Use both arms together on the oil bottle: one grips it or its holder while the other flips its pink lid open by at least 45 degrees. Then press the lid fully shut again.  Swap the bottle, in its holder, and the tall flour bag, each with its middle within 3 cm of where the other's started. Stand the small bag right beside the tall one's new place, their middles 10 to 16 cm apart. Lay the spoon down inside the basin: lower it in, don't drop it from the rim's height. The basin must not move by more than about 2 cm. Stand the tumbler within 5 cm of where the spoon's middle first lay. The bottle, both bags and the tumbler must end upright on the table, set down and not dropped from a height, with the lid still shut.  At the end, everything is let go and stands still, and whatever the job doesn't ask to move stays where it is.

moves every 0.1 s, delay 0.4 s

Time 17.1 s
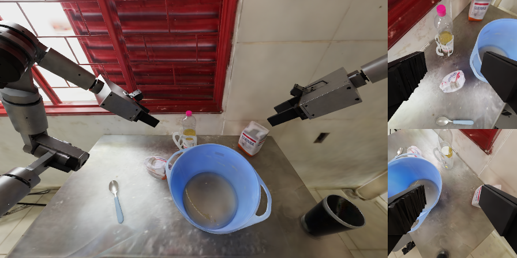C539 R566559339451579538561500579071e662525281 L463567346549579538561500421072e394570314 E500540

B519504499
B519504499
B519504499
B519503499
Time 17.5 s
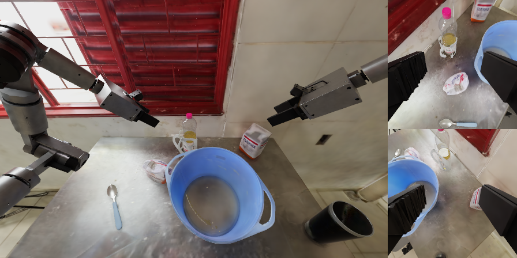C540 R565560339451579538561500579071e661526281 L463568347549579537561500420072e394571315 E500540

B519503499
B519503499
B520504499
B520504499
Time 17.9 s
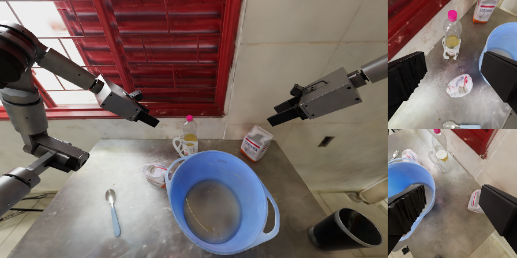C539 R564557335452579539563500578071e659522275 L462565344550579537559500419072e392568314 E500540

B520504499
B519504499
B519504499
B519504499
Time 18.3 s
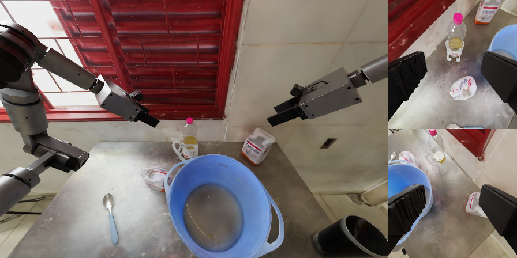C540 R571558337451579538561500579071e667524279 L468566345549579537561500420072e399569313 E500540

B519504499
B519504500
B519504499
B519503499
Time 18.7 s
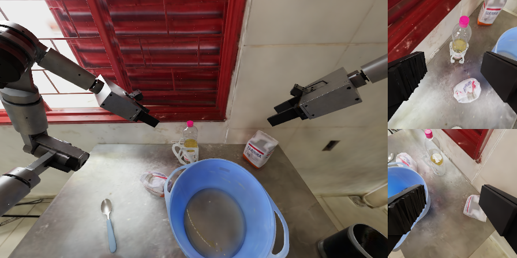C540 R566558338451579538561500579071e662524281 L463566346549579538561500421072e394569314 E500540

B519503499
B519503499
B519504499
B519504499
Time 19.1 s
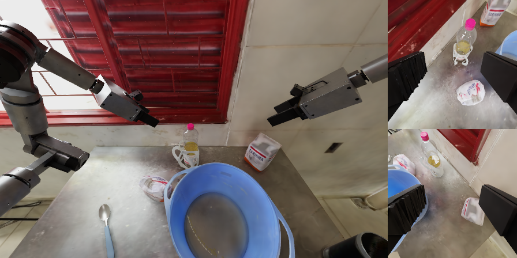C540 R563558334452579538562500578071e658524275 L461566343549579537560500420072e391569312 E500540

B519504499
B514503500
B510502500
B505501500
